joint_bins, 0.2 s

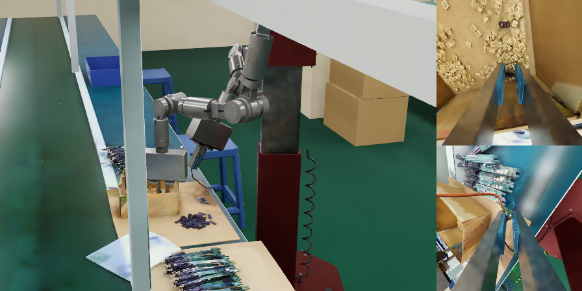R joints 124 -94 -14 75 6 -65 -19, 264 -15 62, 43 22 -87, -70 -53 -48, 8. L joints -101 -96 130 -71 -3 83 56, 342 223 33, 0 -1 -100, -99 11 0, 13. Torso joints 272. Base. Camera 132 1939 845, 2 -94 -34, -100 -3 0

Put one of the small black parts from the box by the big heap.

128 128 128 128 128 128 128 8 128 128 128 126 128 129 128 26 128 128 128 128
